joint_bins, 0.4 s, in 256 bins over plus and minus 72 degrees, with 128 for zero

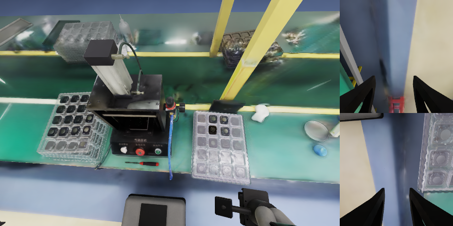R joints -78 83 -103 -104 5 11 -45, 282 -385 141, 1 2 -100, 100 -7 1, 31. L joints -79 109 -114 -134 -27 28 -51, 163 378 165, 1 25 -97, -100 0 -1, 47. Camera 350 -176 671, 43 7 -90, 6 -100 -5

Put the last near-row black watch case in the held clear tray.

done
